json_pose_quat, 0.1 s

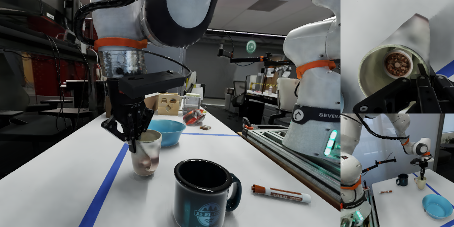R 548 88 88, -10 -12 -99, 71 69 -15, 5. Camera 500 466 258, -9 -97 -22, -100 8 6
{"arm": {"position": [0.548, 0.088, 0.088], "rotation": [0.024, -0.389, -0.918, 0.074], "gripper": 0.005}}

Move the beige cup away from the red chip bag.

{"arm": {"position": [0.550, 0.095, 0.085], "rotation": [0.025, -0.389, -0.919, 0.055], "gripper": 0.036}}
